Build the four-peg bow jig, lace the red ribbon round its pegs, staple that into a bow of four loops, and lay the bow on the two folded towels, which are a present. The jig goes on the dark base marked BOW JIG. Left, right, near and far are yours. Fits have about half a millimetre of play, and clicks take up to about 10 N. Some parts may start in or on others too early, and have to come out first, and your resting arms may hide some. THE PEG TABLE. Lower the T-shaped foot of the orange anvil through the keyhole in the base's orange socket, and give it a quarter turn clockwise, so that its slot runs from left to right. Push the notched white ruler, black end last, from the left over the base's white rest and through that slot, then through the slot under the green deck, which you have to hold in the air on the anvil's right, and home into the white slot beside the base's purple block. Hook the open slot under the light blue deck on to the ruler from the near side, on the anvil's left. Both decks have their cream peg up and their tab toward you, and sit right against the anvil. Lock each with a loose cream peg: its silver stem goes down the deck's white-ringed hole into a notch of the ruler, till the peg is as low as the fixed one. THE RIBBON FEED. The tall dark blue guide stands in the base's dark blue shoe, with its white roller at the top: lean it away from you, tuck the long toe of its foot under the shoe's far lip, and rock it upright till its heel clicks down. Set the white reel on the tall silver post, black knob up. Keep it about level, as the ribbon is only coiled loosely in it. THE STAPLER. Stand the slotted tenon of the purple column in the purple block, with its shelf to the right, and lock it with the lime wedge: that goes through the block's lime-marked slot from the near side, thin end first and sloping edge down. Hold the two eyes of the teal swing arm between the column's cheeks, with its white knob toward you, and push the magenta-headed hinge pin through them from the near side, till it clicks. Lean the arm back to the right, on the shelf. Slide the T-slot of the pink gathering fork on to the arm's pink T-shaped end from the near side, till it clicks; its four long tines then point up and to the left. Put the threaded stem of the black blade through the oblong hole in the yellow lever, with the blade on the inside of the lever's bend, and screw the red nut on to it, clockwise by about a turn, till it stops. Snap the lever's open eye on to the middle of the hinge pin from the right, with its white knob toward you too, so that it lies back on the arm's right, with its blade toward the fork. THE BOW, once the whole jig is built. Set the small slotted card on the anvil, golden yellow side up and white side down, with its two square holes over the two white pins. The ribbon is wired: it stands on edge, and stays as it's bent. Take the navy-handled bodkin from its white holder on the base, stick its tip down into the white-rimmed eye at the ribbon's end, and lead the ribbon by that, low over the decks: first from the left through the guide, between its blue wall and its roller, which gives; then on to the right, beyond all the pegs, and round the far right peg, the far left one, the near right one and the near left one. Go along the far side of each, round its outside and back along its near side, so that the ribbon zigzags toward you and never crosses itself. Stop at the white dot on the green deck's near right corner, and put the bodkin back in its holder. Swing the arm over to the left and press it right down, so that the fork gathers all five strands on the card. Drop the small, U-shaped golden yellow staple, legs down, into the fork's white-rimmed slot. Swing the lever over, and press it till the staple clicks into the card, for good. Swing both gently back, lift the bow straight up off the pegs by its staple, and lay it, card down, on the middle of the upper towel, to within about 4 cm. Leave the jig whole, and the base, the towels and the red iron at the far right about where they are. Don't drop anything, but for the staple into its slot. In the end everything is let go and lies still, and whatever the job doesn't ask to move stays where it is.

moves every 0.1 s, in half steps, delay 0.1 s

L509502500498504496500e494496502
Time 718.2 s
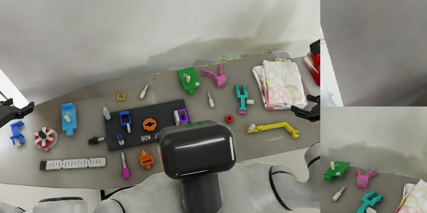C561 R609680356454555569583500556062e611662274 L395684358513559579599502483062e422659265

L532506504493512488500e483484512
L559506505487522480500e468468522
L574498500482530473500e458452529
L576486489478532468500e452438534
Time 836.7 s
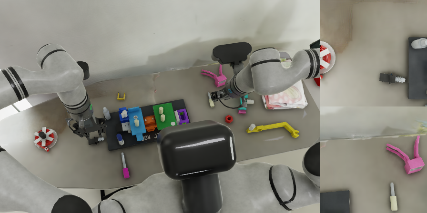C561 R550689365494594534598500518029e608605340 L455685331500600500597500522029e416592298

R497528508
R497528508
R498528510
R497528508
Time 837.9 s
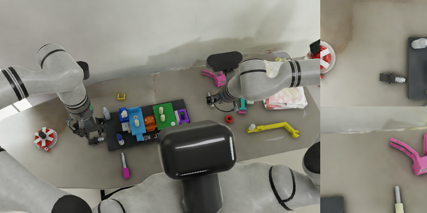C561 R549705371494594534598500517029e606616341 L455685331500600500597500522029e416592298

R500514504
R500512504
R500512504
R499514503
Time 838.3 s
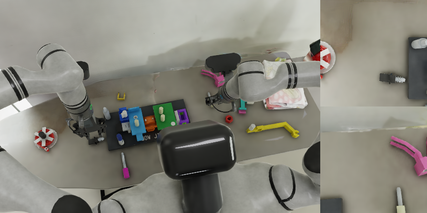C561 R549708372494594534598500517029e606618341 L455685331500600500597500522029e416592298

R499514503
R500512504
R500510504
R499508503
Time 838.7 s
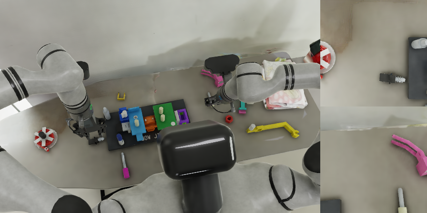C561 R549710372494594534598500517029e605619341 L455685331500600500597500522029e416592298

R501508502
R501508502
R502510504
R499510503
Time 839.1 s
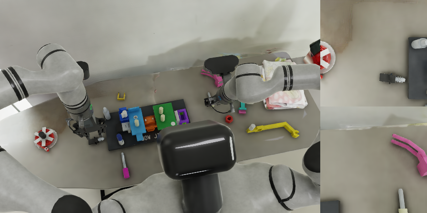C561 R549711373494594534598500517029e605620341 L455685331500600500597500522029e416592298

R499510503
R499510503
R502510504
R502510504
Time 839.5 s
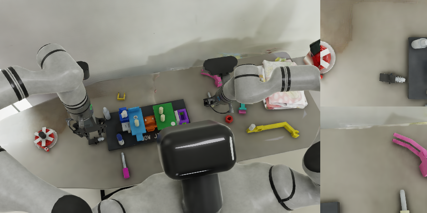C561 R549713374494594534598500517029e605622341 L455685331500600500597500522029e416592298

R501508502
hold
hold
R500500500499500498472
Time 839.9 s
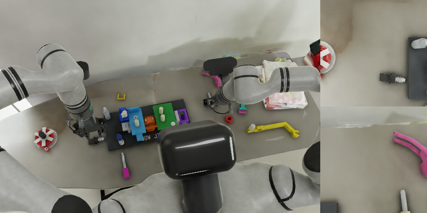C561 R549715374494594534598500518029e605622341 L455685331500600500597500522029e416592298

R500500500499500498472
R500500500500500500483
R501500502500500500490
R500500500500500500490
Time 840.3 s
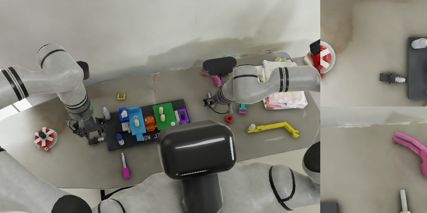C561 R549715374494594534598500518012e604622341 L455685331500600500597500522029e416592298

R500500500500500500490
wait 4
R500486500
R500474500
R500468504
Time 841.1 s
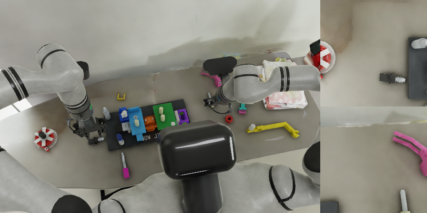C561 R549713373494594533598500518012e604621341 L455685331500600500597500522029e416592298

R502470504
R501470502
R501482502
R501492502
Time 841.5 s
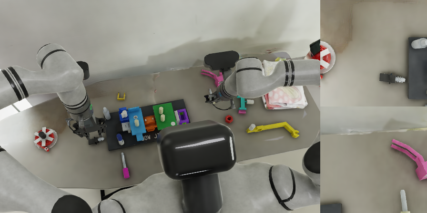C561 R549708374494594533598500518012e605618342 L455685331500600500597500522029e416592298

hold
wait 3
R497498499498504501490e498502501
R489498494494512507490e496502502
R477496488487524515490e496502502
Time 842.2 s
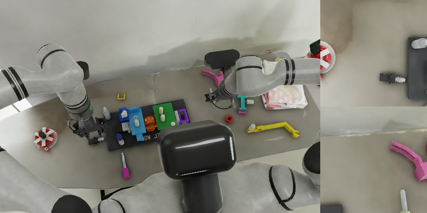C561 R549707374494594533599501515012e605617342 L455685331500600500597500522029e416592298

R464490483478534520490e496504502
R448480477473540527490e494506502
R434470468466546532490e494506502
R419456463459548537490e493506503
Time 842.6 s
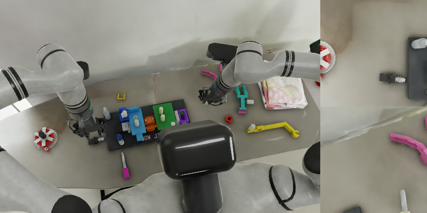C561 R540704370485597520598518488012e604618342 L455685331500600500597500522029e416592298

R404440461455548541490e493506503
R396420460452548545490e493508503
R393402464450544546490e493508503
R397390468450538546490e493506503
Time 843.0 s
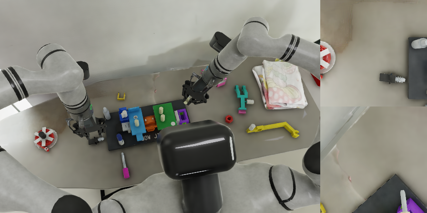C561 R520689363459591498578534447012e603619343 L455685331500600500597500522029e416592298

R406382475454532544490e493506503
R420380482457526541490e494506502
R440392487463518536490e494506502
R458416490472512525490e496504502
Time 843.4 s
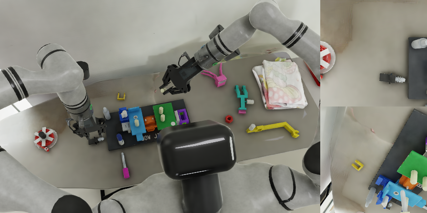C561 R502665359432571484553533422012e601620343 L455685331500600500597500522029e416592298

R477450492482508514490e498502501
R489480496493502505490e500502500
R497494499
hold
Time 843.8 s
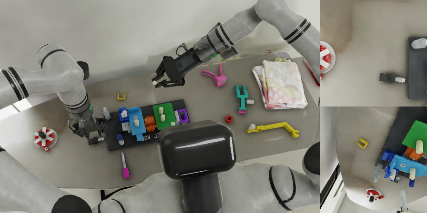C561 R498657358425563480546529416012e601620343 L455685331500600500597500522029e416592298

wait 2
R491514500493504505490e502518495
R472550497480514513490e504560485
R454592489465526520490e503606466
R440614478455534526490e498632444
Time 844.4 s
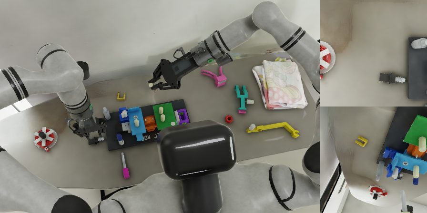C561 R494663358420556480539524411012e601628341 L455685331500600500597500522029e416592298

R433606472454536529490e492634427
R441580475461534526490e488610427
R461544484473524518490e490570446
R483516492489510509490e495530474
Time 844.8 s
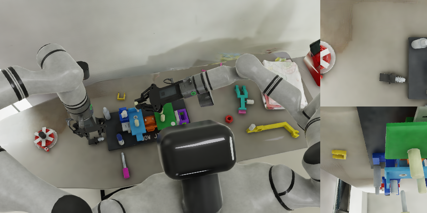C561 R483681353408537487515503401012e599650330 L455685331500600500597500522029e416592298

R496504500
hold
hold
hold
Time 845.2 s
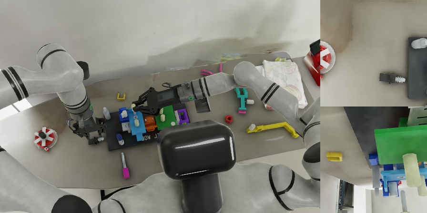C561 R481682353407534489512501401012e599653327 L455685331500600500597500522029e416592298

R500506500
R500510500
R500510500
R502510499
R501510497
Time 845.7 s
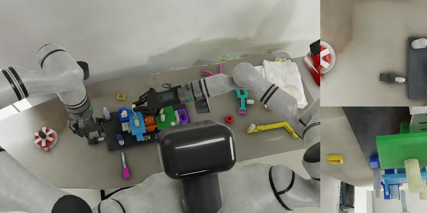C561 R481684353407534489512501401012e598654326 L455685331500600500597500522029e416592298

R501510497
R499508498
R499504498
hold
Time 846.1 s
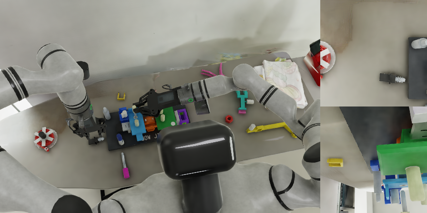C561 R482685353407534489512501401012e598655326 L455685331500600500597500522029e416592298

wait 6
R501500497
R501500497499498498490
R500506500
R501508502
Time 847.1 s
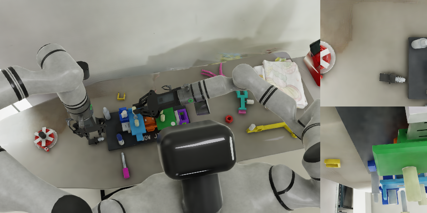C561 R481685353407534488512500401012e598654326 L455685331500600500597500522029e416592298

R499508498
R499508498
R500510500
R502512499
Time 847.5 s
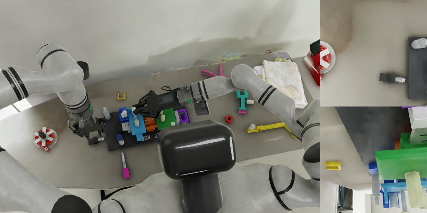C561 R481687353407535488513500401012e597655326 L455685331500600500597500522029e416592298

R502510499
R502508499
R500504500
hold
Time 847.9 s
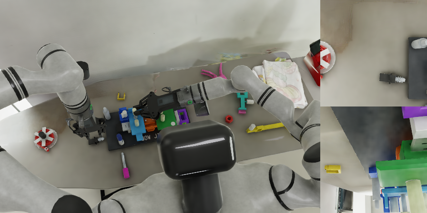C561 R481689353407535488513500401012e597655326 L455685331500600500597500522029e416592298

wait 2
R500504500
R499510498
R499512498
R502510499
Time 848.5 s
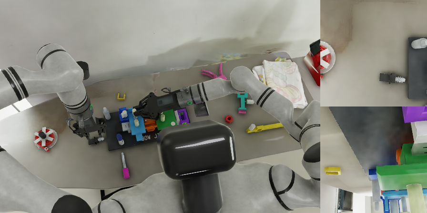C561 R481690353407535488513500401012e596656325 L455685331500600500597500522029e416592298

R502510499
R500510500
R500510500
R500510500
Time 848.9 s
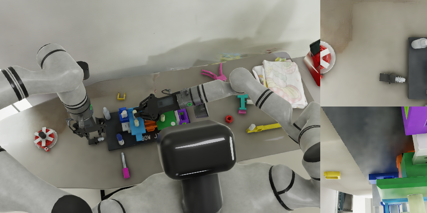C561 R481692353407535488513500401012e596657325 L455685331500600500597500522029e416592298

R500506500
R500506500
R500508500
R500506500
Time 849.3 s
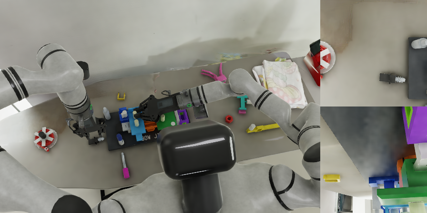C561 R481693353407535488513500401012e595657324 L455685331500600500597500522029e416592298

R500506500
R500508500
R500506500
hold
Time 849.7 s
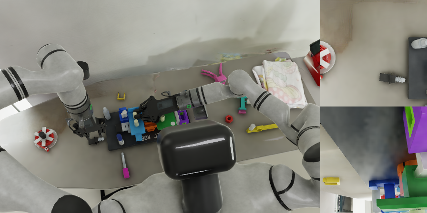C561 R481695352407534488513500401012e594658324 L455685331500600500597500522029e416592298

hold
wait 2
R502502499501502497514
R502502499501500497508
R503502501500500500506
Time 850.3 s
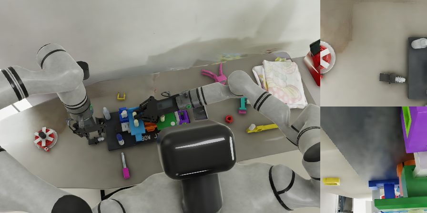C561 R481695352407535488512500401013e595658324 L455685331500600500597500522029e416592298

R499496503
R497494499
hold
R508498503
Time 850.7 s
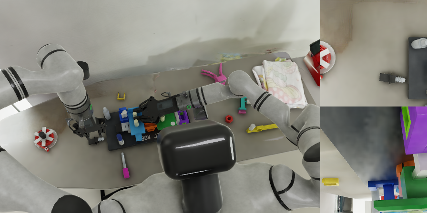C561 R481695352407535488513500401020e595658324 L455685331500600500597500522029e416592298

R515496504
R519494503
R516494502
R513494501
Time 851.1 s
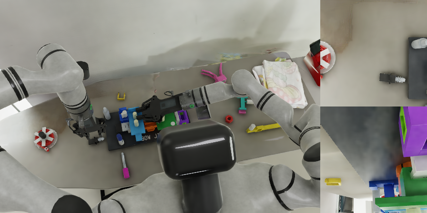C561 R484694353407535488512500401020e596657324 L455685331500600500597500522029e416592298

R512494502
R510496502
R509496500
R509496500
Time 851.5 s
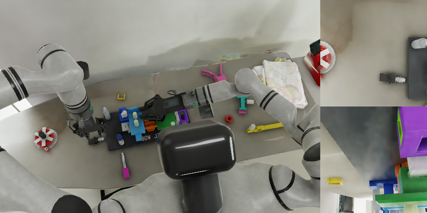C561 R486693353407535488512500401020e598657323 L455685331500600500597500522029e416592298

R511496500
R512494502
R509494500
R509496500
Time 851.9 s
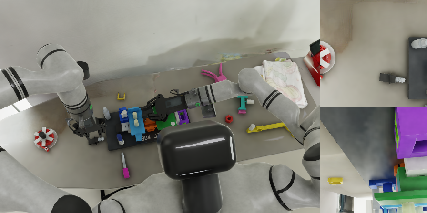C561 R488693353407535489512500401020e599656323 L455685331500600500597500522029e416592298

R509496500
R510496502
R509494500
R511496500
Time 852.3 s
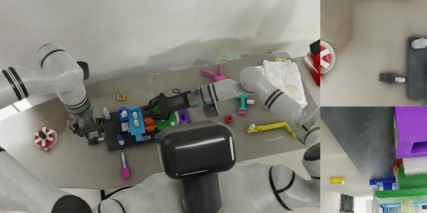C561 R490692354407535489512500401020e600656323 L455685331500600500597500522029e416592298

R509496500
R504498500
hold
hold
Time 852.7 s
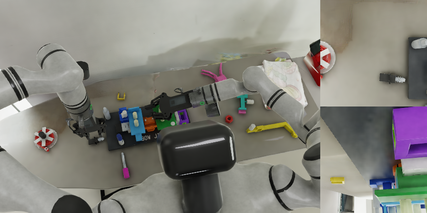C561 R491692354407535489512500401020e601655323 L455685331500600500597500522029e416592298

hold
R500496489507492497500e501492508
R506494465528470490500e504472529
R520494435556442482500e505444552
R545500424576420474500e504414570
R583510429590402467500e501388578
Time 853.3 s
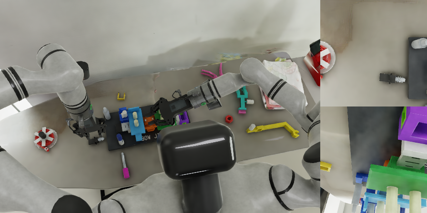C561 R492691346413544477533518408020e602650328 L455685331500600500597500522029e416592298

R621516456596392460500e494366572
R652514497594390455500e489352559
R665498539588394451500e485350541
R663476569577406451500e485358520
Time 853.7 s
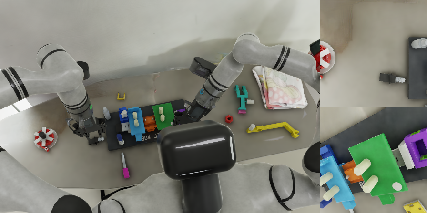C561 R520694336461587469592539493020e601622342 L455685331500600500597500522029e416592298

R639458579563424455500e488378503
R608454573548446464500e491408495
R563464549527468477500e495444493
R527484521511488491500e497476497
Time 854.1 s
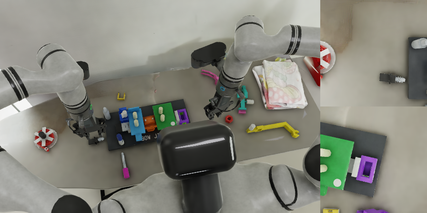C561 R545687349497600497587504549020e599601344 L455685331500600500597500522029e416592298

R505496507
hold
hold
hold
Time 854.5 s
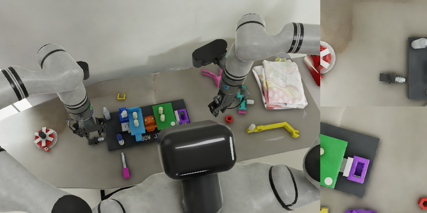C561 R547686350500600500585500552020e599598343 L455685331500600500597500522029e415592297

L471502504
L441504506502498499500
L424506507500492500500
L447504503500494500500
L451504502500494500500
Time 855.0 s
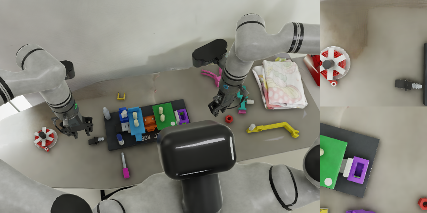C561 R547686351500600500585500552020e599598343 L444686332500600500597500523029e412592292

L439504505
L424504507500494500500
L451502504
L453502503
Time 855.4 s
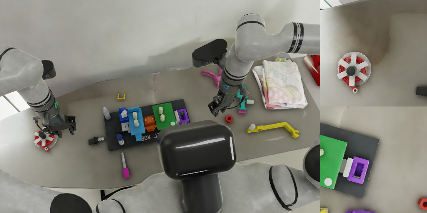C561 R547686351500600500585500552020e599598343 L432687333500600500597500526029e409592288

L441504504500496500500
L429506502501492502500
L452504501
L460502502
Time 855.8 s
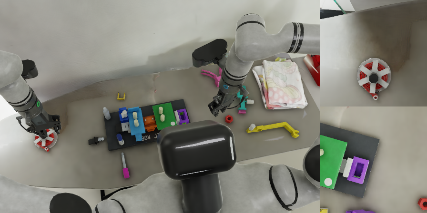C561 R547686351500600500585500552020e599598343 L421688334500600500596500528029e408593285

L462502503
L465504500499496498500
L476504500
L480504500
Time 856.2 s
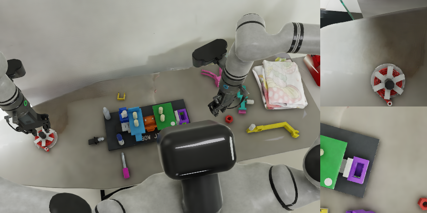C561 R547686351500600500585500552020e599598343 L414688335500600501596500529029e407594284

L485502500
L487502499
L487502501500498500500
L487502501
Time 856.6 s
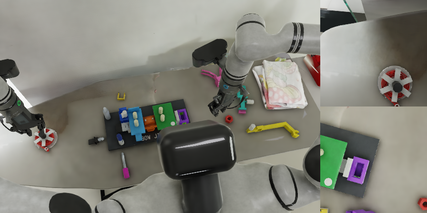C561 R547686351500600500585500552020e599598343 L410688335500600501595500530029e407595283

L487502501
L491502500
hold
hold
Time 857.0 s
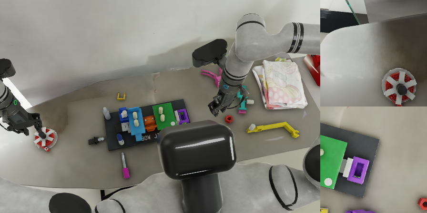C561 R547686351500600500586500552020e599598343 L407688335500600501595500530029e407596284

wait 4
L498528510
L494554520
L495562519
L499548518
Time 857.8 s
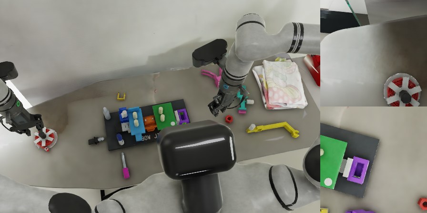C561 R547686351500600500586500552020e599598343 L406695338500600501595500531029e407599286

L502540510
L502534506
L499530503
L499518503
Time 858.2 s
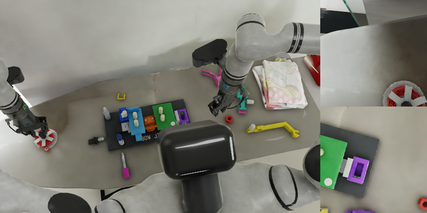C561 R547686351500600500586500552020e599598343 L406702340500600500595499530029e407604289

L500514500
L500514500
L500516500
L498516501
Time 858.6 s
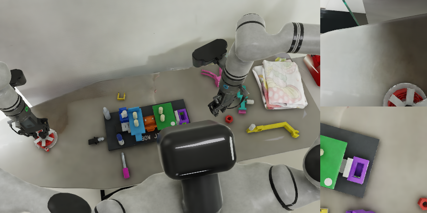C561 R547686351500600500586500552020e599598343 L406705340500600500595499530029e407606290

L498516501
L500516500
L500508500
hold
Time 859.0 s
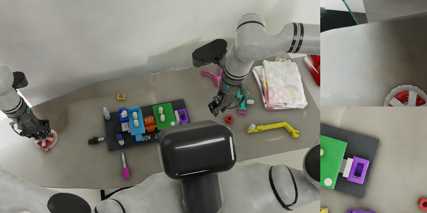C561 R547686351500600500586500552020e599598343 L406708340500600500595499530029e407608290

L498500501500500500471
L498500501500500500471
L500500500500500500482
L502500499500500500482
